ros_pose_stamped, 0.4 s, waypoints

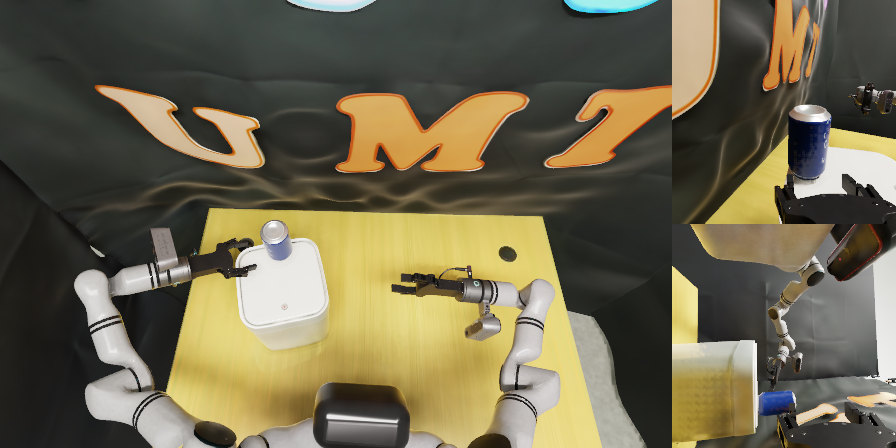R 355 -112 377, 0 98 18, 0 -18 98, 64. L 424 262 350, 42 -84 -34, -90 -44 0, 64. Camera 33 15 1216, 49 3 -87, 4 -100 -1
right_pose: {position: {x: 0.3552, y: -0.1124, z: 0.3771}, orientation: {x: -0.001, y: 0.640, z: 0.769, w: 0.002}}
right_gripper: {position: 0.0642}
left_pose: {position: {x: 0.4240, y: 0.2620, z: 0.3502}, orientation: {x: 0.697, y: -0.431, z: 0.486, w: 0.303}}
left_gripper: {position: 0.0642}

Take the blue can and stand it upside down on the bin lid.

finished: true
